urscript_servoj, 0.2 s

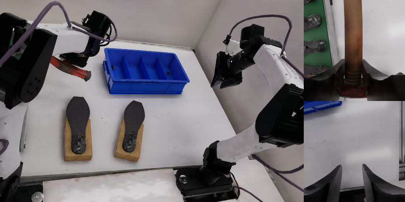R joints -18 72 70 -56 -4 -8, 270 -380 205, 48 -8 -88, -16 -99 0, 36. L joints -34 105 80 -24 -34 -2, 421 131 146, 74 17 -65, -14 -91 -39, 27. Camera -267 192 715, 61 -39 -69, -25 -92 30
servoj([-0.3172, 1.2649, 1.2189, -0.9856, -0.0783, -0.1387]) # right
rq_move(151) # right
servoj([-0.5944, 1.8311, 1.3932, -0.4265, -0.5891, -0.0393]) # left
rq_move(176) # left

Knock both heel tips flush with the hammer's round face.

rq_move(149) # right
servoj([-0.5175, 1.9347, 1.4512, -0.4180, -0.4782, -0.2247]) # left
rq_move(255) # left
